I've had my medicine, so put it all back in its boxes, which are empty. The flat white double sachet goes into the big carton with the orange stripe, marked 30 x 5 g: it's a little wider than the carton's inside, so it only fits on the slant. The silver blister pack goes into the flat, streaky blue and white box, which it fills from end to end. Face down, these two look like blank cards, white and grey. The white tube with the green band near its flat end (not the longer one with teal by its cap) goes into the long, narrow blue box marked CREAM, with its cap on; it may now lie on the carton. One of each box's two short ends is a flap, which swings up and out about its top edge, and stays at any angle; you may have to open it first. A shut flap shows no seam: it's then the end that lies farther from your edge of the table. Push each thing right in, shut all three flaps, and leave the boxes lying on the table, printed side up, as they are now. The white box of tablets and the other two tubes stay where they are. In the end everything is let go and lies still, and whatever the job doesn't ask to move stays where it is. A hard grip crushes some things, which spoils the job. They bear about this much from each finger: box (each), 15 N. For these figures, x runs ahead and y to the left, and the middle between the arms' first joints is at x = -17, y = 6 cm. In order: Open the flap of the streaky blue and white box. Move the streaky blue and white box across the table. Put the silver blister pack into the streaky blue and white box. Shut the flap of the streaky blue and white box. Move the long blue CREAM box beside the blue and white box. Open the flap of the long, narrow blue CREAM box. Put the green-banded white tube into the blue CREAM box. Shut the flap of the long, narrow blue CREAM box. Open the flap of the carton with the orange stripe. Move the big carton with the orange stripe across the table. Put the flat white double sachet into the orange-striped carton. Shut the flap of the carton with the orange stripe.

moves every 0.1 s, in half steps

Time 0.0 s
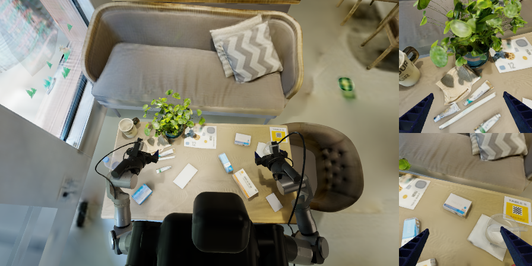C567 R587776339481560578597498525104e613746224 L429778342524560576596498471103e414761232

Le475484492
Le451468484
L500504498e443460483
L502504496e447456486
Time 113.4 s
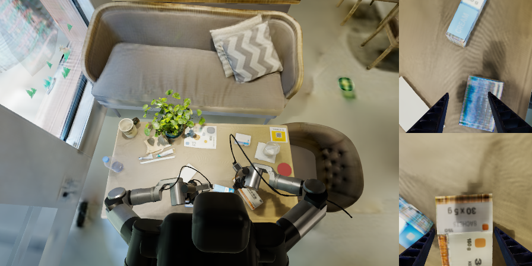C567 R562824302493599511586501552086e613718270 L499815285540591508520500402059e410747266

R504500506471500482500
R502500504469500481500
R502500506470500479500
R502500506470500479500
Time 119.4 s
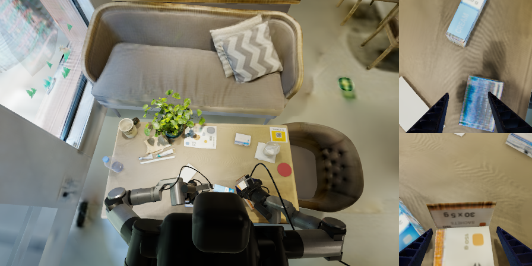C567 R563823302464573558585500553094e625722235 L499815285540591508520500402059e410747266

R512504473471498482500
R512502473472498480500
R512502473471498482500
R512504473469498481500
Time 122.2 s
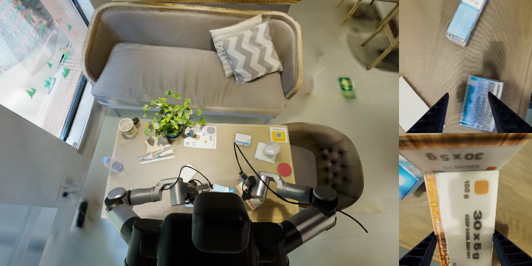C567 R573821285498600503585500553075e619713262 L499815285540591508520500402059e410747266

R498478504
R500492504
hold
hold
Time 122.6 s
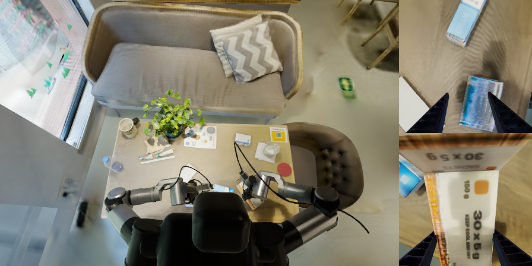C567 R573819285499600503585500553075e619711263 L499815285540591508520500402059e410747266

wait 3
R488496519500492500500
R479492536500484500500
R471488558500478500500
R469486564500474500500
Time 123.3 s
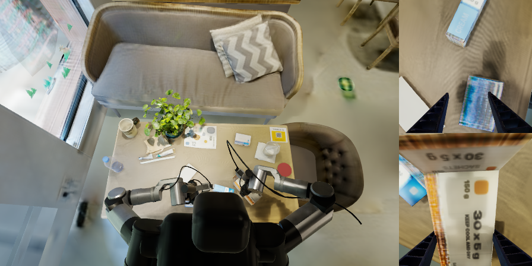C567 R569818290498600502578501562075e616712267 L499815285540591508520500402059e410747266

R471488564502476500500
R471490560502476500500
R467490562502472500500
R470492554502478500500
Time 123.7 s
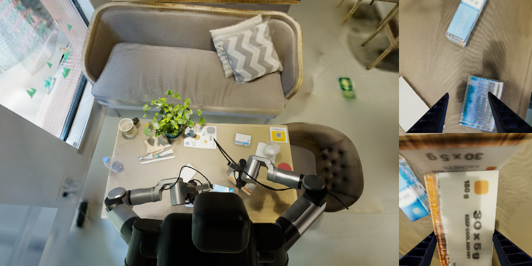C567 R561815304497600502563500578075e609714275 L499815285540591508520500402059e410747266

R468496552500476498500
R463498555500468498500
R473498542502478500500e470516522
R475500540500478500500e470518520
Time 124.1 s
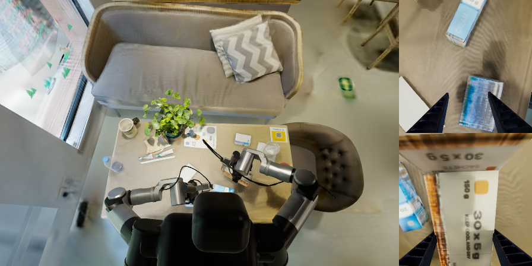C567 R555815313497600502546500589075e602716281 L499815285540591508520500402059e410747266

R460502547500468500500
R469500536502482500500
R474498526500482498500
R464502527498468498500
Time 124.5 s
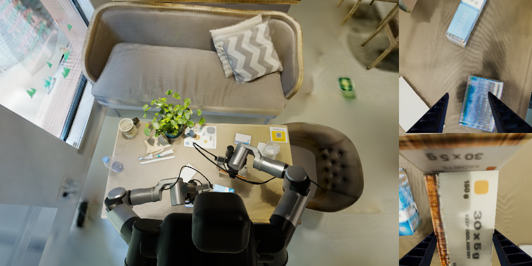C567 R548815320497600501528500596075e595718286 L499815285540591508520500402059e410747266

R449502532500462500500
R458504529500464500500
R456512519500464500500
R457520515502466498500
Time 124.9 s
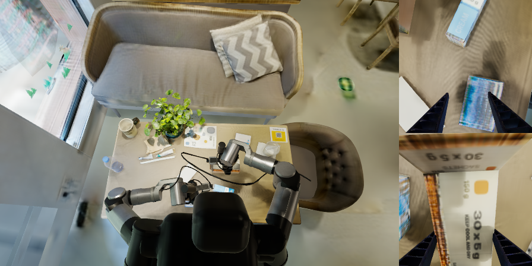C567 R538816325496600500501500600075e585720290 L499815285540591508520500402059e410747266

R473516506500478498500
R480514504500482500500
R480516504500480500500
R474518502500482500500
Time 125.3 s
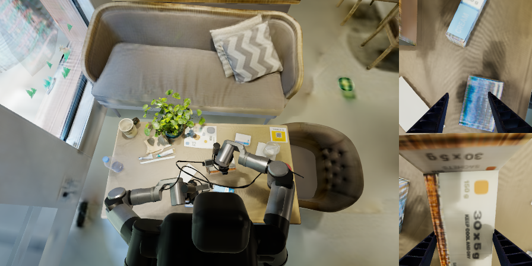C567 R532820326496600499485500599075e580722291 L499815285540591508520500402059e410747266

R484512505500488498500
R492514503500492498500
R496514502
R498516500500496500500
